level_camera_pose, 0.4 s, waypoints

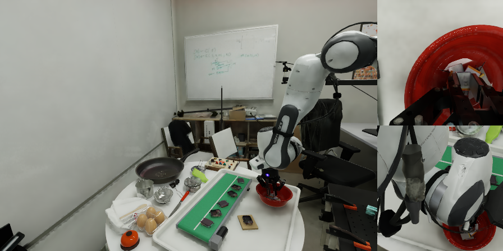R 390 567 819, 16 99 3, 79 -11 -61, 21. Camera 604, -1 24 97, 100 4 0
R598642455516599503579489439021

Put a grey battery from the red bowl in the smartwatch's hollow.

R595627450514599509593490466000
